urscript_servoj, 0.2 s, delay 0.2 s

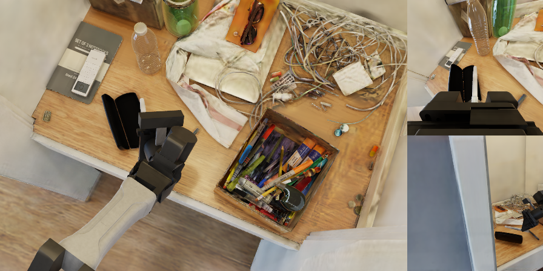R joints -7 127 89 -16 -42 -21, 508 42 61, 51 61 -60, 57 -77 -30, 14. Camera 360 -186 1007, 23 11 -97, 45 -89 0
servoj([-0.1184, 2.2185, 1.5518, -0.2767, -0.7316, -0.3585])
rq_move(208)

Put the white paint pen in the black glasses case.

servoj([-0.1005, 2.3024, 1.6826, -0.3855, -0.8348, -0.4124])
rq_move(255)
